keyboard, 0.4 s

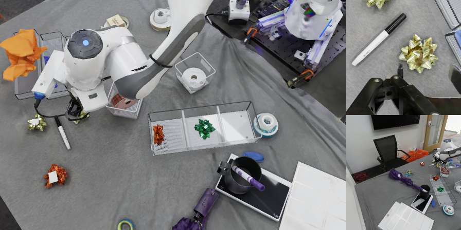R -282 798 433, -31 95 8, 28 1 96, 67. Camera 863, 0 89 45, 100 0 0

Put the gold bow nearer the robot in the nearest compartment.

> a5 f17 w2 x1
